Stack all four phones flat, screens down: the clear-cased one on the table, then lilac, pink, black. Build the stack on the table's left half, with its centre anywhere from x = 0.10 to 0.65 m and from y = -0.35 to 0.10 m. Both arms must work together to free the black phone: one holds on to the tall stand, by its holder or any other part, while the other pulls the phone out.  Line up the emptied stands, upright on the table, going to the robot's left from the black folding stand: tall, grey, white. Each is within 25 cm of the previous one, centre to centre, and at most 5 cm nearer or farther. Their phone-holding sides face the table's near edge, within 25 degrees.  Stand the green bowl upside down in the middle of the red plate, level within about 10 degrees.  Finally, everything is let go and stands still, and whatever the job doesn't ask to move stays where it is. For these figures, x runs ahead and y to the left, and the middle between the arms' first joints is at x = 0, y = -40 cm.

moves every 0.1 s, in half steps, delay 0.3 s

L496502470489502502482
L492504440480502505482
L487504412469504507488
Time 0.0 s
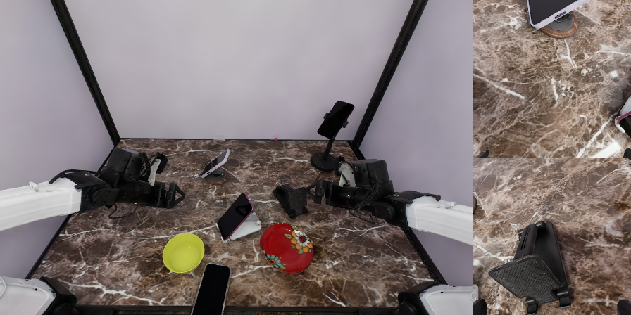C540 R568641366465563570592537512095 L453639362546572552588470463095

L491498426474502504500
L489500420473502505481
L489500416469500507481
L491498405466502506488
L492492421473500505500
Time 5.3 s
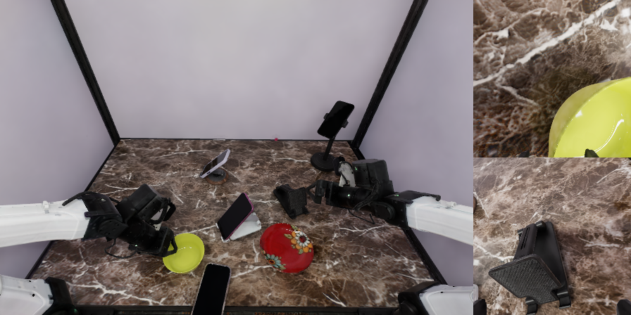C540 R568641366465563570592537512095 L455659328535592516592470473040

hold
hold
hold
L499500498500500500460
L499500498500500500460
L499500498500500500479
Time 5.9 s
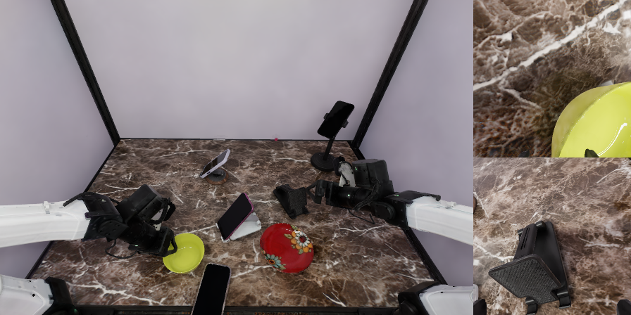C540 R568641366465563570592537512095 L455659329535592517592470473040

hold
hold
hold
R478486487506494513495 L504468500498498497497
R455472476511488526495 L509438499499498494497
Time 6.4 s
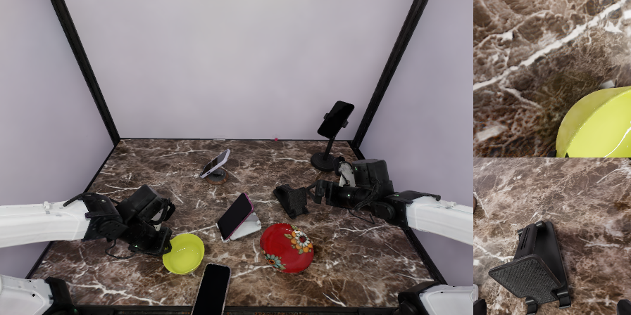C540 R568641366465563570592537512095 L455659329534592517592471473004

R452468475514488527500 L512432500499498494497
R439448472520484537495 L528416504500494481497
R432434473522482545495 L539416500496492474497
R425428466522480552493 L552420494492488463497
R421420461522478557500 L569416494488486453497
R422414460522478559495 L580416496489486446497
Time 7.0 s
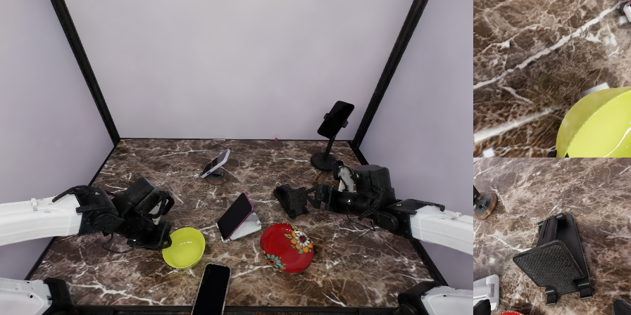C540 R561638360451553569584551521086 L457650329539590518591466477004

R426412458520478560500 L589410500488486442497
R431406455520478560500 L595402506490488436497
R433402454519476563500 L598396508488488435497
R437398449519476563500 L598390511489490432497
R442394446519474563500 L597388509489492432497
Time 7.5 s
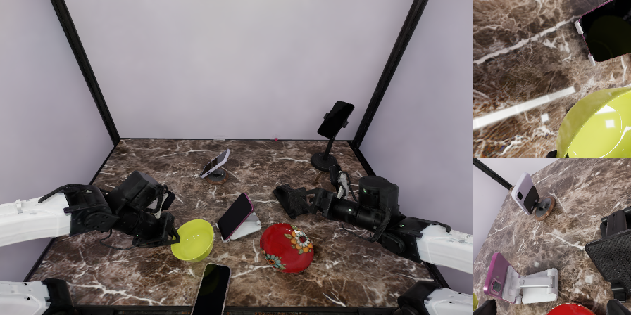C540 R549630352432532565564569533080 L466643327555582516583446489004

R447392443518472561500 L595386510488494430497
R450392441518472561500 L592386510486496431497
R455394436519470559500 L586390511486498431497
R459394432519470559500 L582396511484500435497
R467390426522470559500 L574400511484500435497
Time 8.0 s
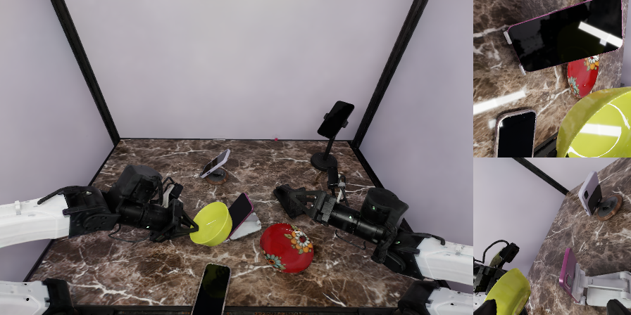C540 R537616341416501553529584546080 L482628330580558516559419502004

R474388422525470560500 L572400510485502437497
R488410442521478546500 L560402510486504438497
R502430464516488535500 L551404511489506443497
R512448481513496522500 L540412508492506449497
R509466488509498515500 L526428505497506460497
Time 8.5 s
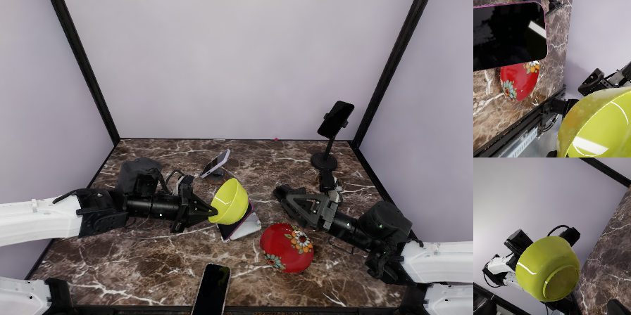C540 R529606330410476537499585553080 L492618332592536515534407513004

R506480491505498509500 L519436505498506466497
R505486492503498505500 L515442505499506471497
R503492493 L515448505500506472497
R502494496 L512452504501506474497
R502494496 L510452505502504476497
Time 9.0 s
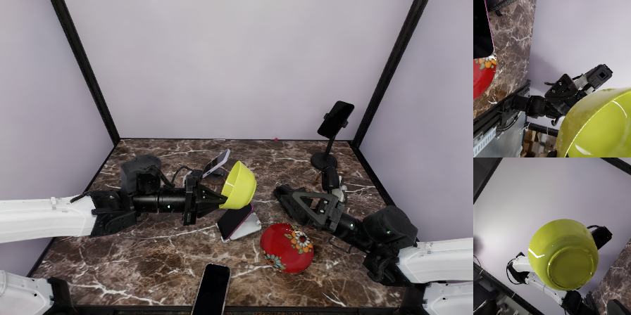C540 R530600328412467535491582557080 L498610334598518513515403520004

R501494497 L509452506503504477497
R501496497 L507456508503504477497
L505462504505504481497
L502466503505504485497
L499470503507504489497
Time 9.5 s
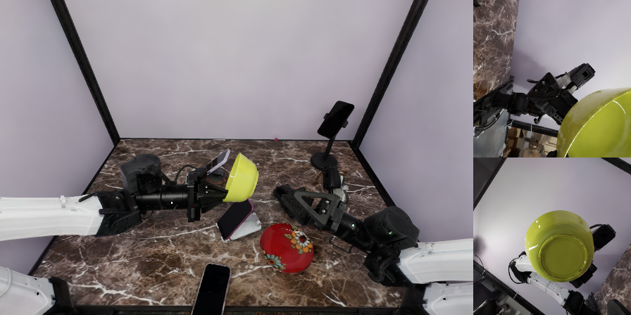C540 R531599328413465534490581557080 L500606335599509512506403524004

L498474501508504490497
L499474503508502490497
L498476504508502490497
L498480504508502493497
L498486504504502495497
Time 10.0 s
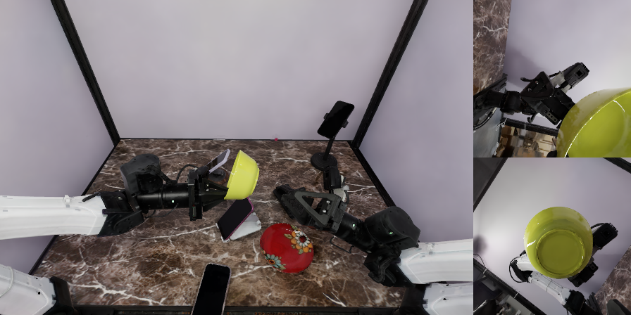C540 R530599328413465534490581557080 L501605335599506511503403524004

L499492503
L501496502
hold
hold
L501496502
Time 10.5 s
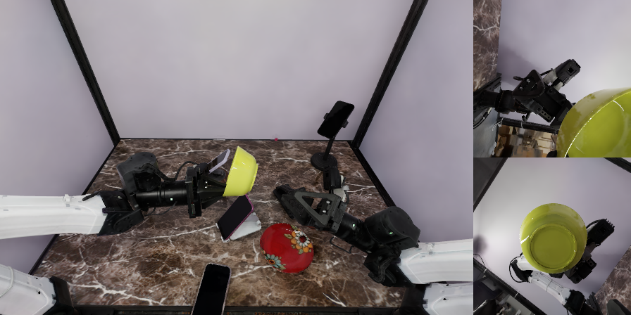C540 R530599328413465534490581557080 L500602335599503510500402521004

L501496502
L501496502
L501496502
L501496502
L501496502
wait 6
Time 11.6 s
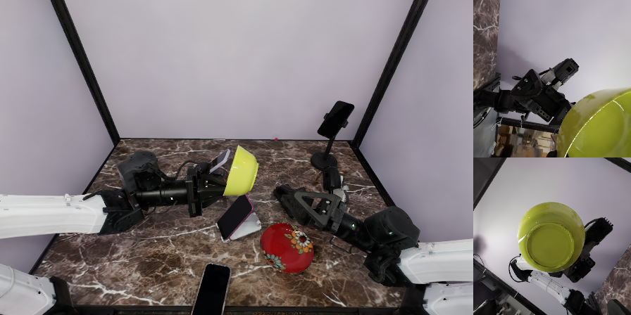C540 R530599328412466534490582557080 L500602335600502510500402521004

R473490509
R446480519
R436474525
R437464531502508503500
R449466531502510503500
R455470530502510503500
R462474530501510502500
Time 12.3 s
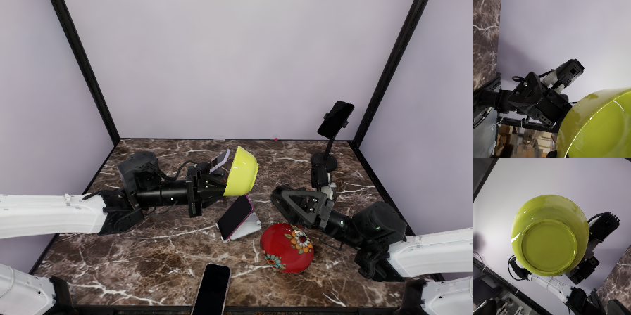C540 R522598329411467531489582556080 L500602335599503510500402521004

R470478528501508502500
R474480523501508502500
R476480522504506502500
R479482520504506502500
R479482520504506502500
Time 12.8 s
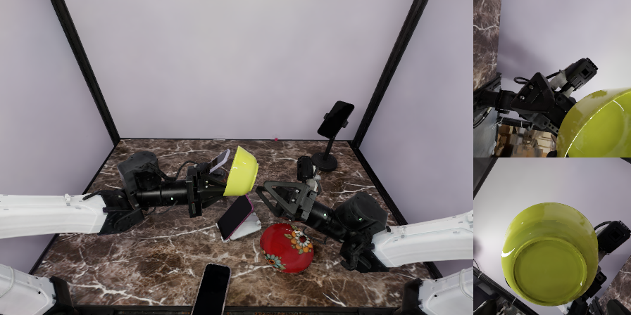C540 R515595331412467533490582556080 L500602335599503510501402521004

R480480517
R479478515
R485482514
R489484513
R494486513
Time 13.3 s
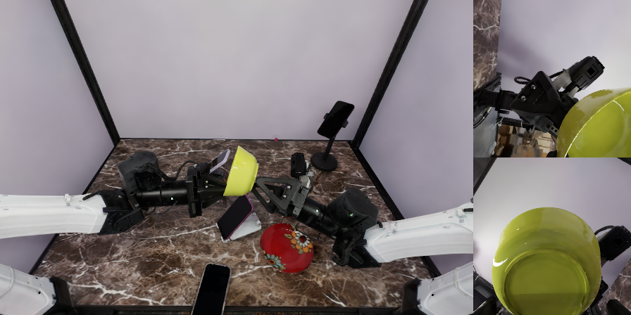C540 R511593333412467534491582557080 L500602335599503510501402521004

R496486512
R496486512
R496486512
R496488509
R499492505
R502496503
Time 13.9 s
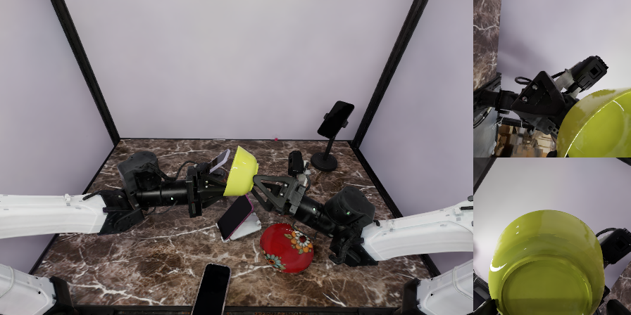C540 R510593334412466534491582557080 L500602335599503510501402521004

R501498502500500500460
R501498502498500501460
R499502498499498498460 L501502495
R496502493499496498460 L504504491
R497502495499496498460 L502504492
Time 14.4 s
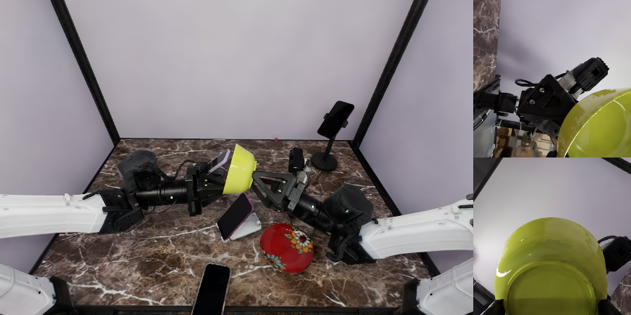C540 R510591336414465537492581558062 L500602337599502512499402521004

R497502495499496498460 L502504492
R497502495 L502504492
R497502495 L503504493
R497502495 L503504493
R497502495 L503504493
R497502495 L503504493
R497502495 L503504493
R497502495 L501504495
R497502495 L501504495
